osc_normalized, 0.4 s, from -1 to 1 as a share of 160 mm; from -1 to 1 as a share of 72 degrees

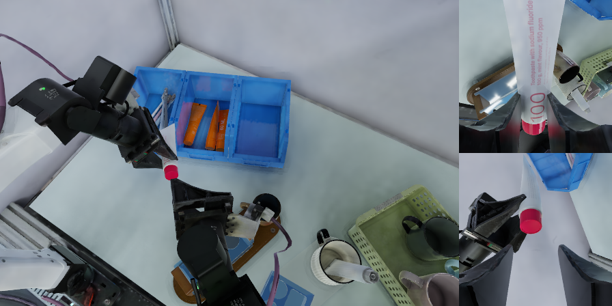R 255 157 233, 65 67 -36, -37 -13 -92, 47. L 306 230 218, 37 -27 -89, 75 -47 46, 23. Camera 149 -28 770, 38 24 -89, 52 -86 -2

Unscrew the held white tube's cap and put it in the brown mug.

[0.097, 0.110, -0.033, 0.000, -0.001, -0.003, -0.12, 0.000, 0.000, 0.000, 0.000, 0.000, 0.000, 1.00]
